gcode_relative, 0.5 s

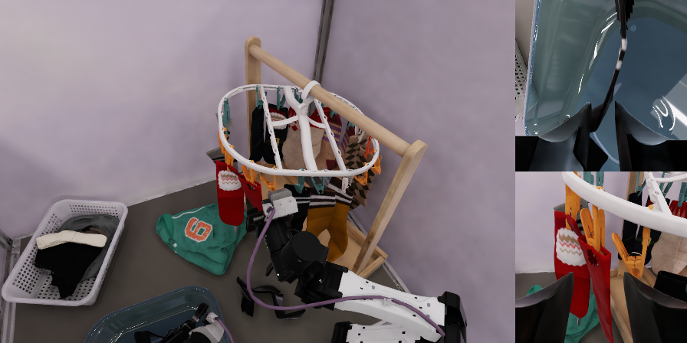R 308 -190 405, 98 -7 19, -7 -100 1, 50. L 211 97 61, 76 -18 -62, -64 -39 -67, 23. Camera -121 -16 1013, 62 -24 -74, -38 -93 -1

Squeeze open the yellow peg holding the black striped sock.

T1 G91 G1 X-2.0 Y-0.5 Z0.2 A0.2 B0.0 C0.0 S49.6
T2 G91 G1 X-1.7 Y0.5 Z2.4 A0.0 B0.0 C0.0 S24.5
